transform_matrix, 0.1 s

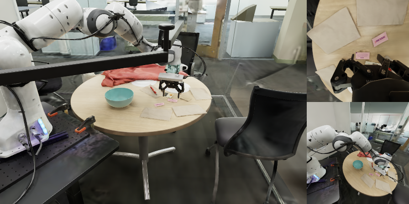R 703 -235 33, -3 -1 -100, -33 94 0, 87. Camera -281 -802 632, 71 51 -49, 58 -82 0
matrix: -0.944 -0.329 -0.030 0.703 -0.329 0.944 -0.012 -0.235 0.033 -0.002 -0.999 0.033; gripper: 0.087

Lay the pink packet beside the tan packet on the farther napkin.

matrix: -0.949 -0.314 0.003 0.713 -0.314 0.949 0.002 -0.237 -0.003 0.001 -1.000 0.021
